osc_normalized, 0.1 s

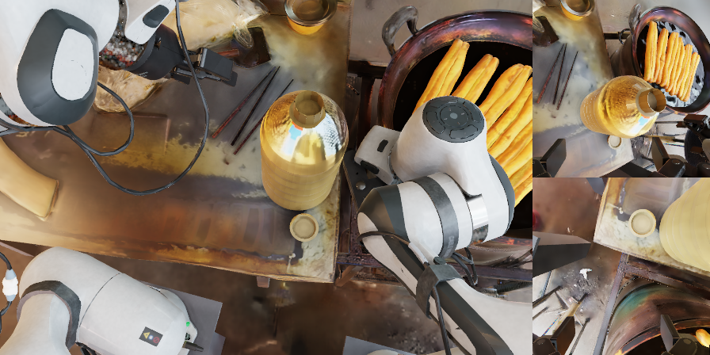R 300 -147 274, 1 -1 -100, 89 45 0, 89. L 365 187 471, 31 -46 -83, -11 -89 45, 89. Camera -4 3 1106, 34 9 -94, 25 -97 0

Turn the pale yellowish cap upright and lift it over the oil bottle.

[-0.015, 0.041, -0.057, -0.001, -0.008, 0.118, -1.00, 0.003, -0.029, 0.007, -0.027, 0.011, -0.008, -1.00]
